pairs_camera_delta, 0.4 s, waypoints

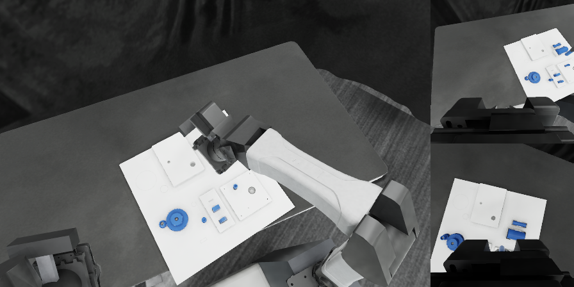R 11 59 695, -28 13 95, 71 -64 30, 13. L -254 263 527, -10 -16 98, 98 -16 8, 30. Camera 762, 0 -42 -91

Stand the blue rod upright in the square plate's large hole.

R: position x=+77 y=+34 z=-6 rotation rx=-6.6 ry=+7.6 rz=+1.9 grip=-13 | L: position x=+0 y=+0 z=+0 rotation rx=+0.1 ry=+0.1 rz=+0.0 grip=+2
